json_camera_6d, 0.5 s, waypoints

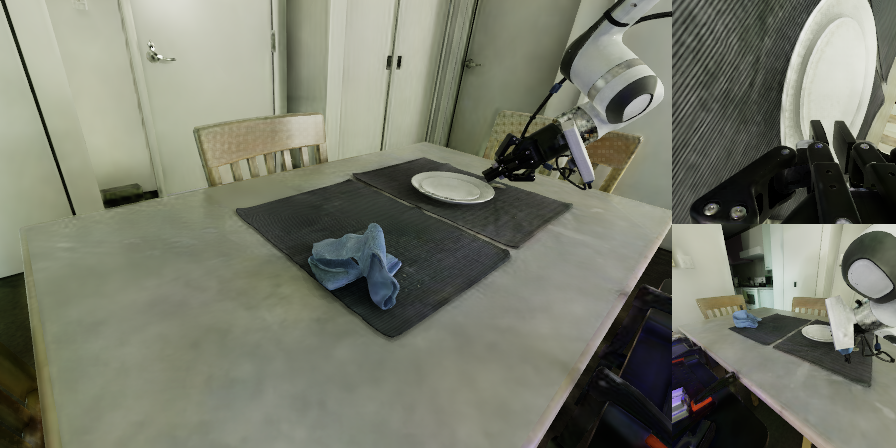R 371 -119 825, -81 47 34, -58 -74 -34, 13. Camera 320, 6 -88 -47
{"arm": {"position": [0.371, -0.119, 0.825], "rotation": [-0.089, 0.476, -0.875, -0.578, -0.740, -0.344], "gripper": 0.013}}

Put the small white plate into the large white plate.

{"arm": {"position": [0.409, -0.194, 0.773], "rotation": [-0.058, 0.462, -0.885, -0.569, -0.743, -0.351], "gripper": 0.057}}
